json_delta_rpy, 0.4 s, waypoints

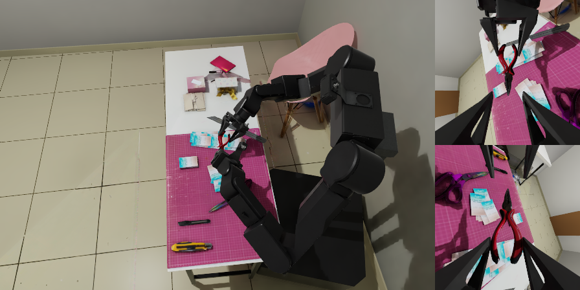R 404 -47 143, 48 62 -62, 82 -6 57, 55. L 396 69 172, 36 -71 -60, -81 8 -58, 51. Camera 294 668 1223, 11 -52 -85, -98 -20 0

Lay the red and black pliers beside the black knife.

{"right": {"position": {"x": -1.4, "y": -1.1, "z": 0.3}, "rotation": {"roll": -0.2, "pitch": 0.3, "yaw": 0.2}, "grip": 0.20}, "left": {"position": {"x": 4.5, "y": -7.7, "z": -8.3}, "rotation": {"roll": 0.3, "pitch": -0.1, "yaw": 0.1}, "grip": 0.52}}
